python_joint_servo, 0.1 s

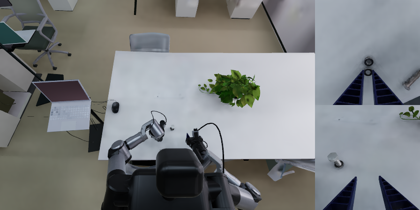R joints 7 -51 29 -133 9 48 -37, 365 -225 121, 81 13 -57, 16 -99 0, 46. L joints -52 21 -52 -80 45 89 71, 353 46 24, 4 -3 -100, -64 -77 0, 18. Camera 48 51 1256, 45 -2 -89, -2 -100 1
right.servo_j([0.121, -0.894, 0.514, -2.317, 0.152, 0.841, -0.637])
right.gripper.move(0.046)
left.servo_j([-0.912, 0.370, -0.902, -1.396, 0.777, 1.548, 1.244])
left.gripper.move(0.018)

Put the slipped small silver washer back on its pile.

right.gripper.move(0.047)
left.servo_j([-0.913, 0.368, -0.903, -1.398, 0.776, 1.548, 1.243])
left.gripper.move(0.014)
